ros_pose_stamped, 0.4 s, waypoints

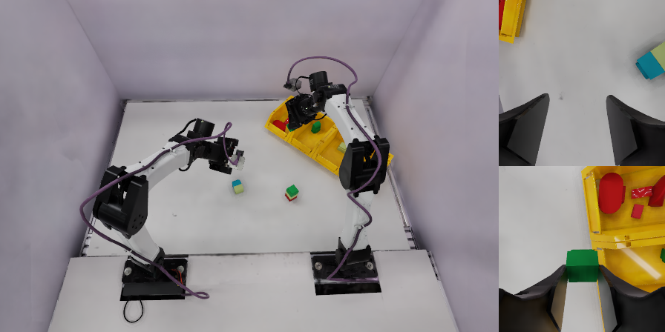R 486 -172 155, 39 46 -79, 63 -76 -13, 31. L 365 60 122, 21 -70 -68, -82 25 -51, 63. Camera -171 6 947, 51 -1 -86, -2 -100 0
right_pose: {position: {x: 0.4856, y: -0.1722, z: 0.1547}, orientation: {x: -0.898, y: -0.301, z: -0.275, w: 0.166}}
right_gripper: {position: 0.0306}
left_pose: {position: {x: 0.3647, y: 0.0597, z: 0.1225}, orientation: {x: 0.477, y: -0.783, z: 0.387, w: 0.102}}
left_gripper: {position: 0.0632}

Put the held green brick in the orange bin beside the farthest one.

right_pose: {position: {x: 0.5197, y: -0.2551, z: 0.0929}, orientation: {x: -0.904, y: -0.356, z: -0.231, w: 0.052}}
right_gripper: {position: 0.0000}
left_pose: {position: {x: 0.2996, y: 0.0560, z: 0.1037}, orientation: {x: 0.334, y: -0.934, z: 0.125, w: -0.027}}
left_gripper: {position: 0.0639}
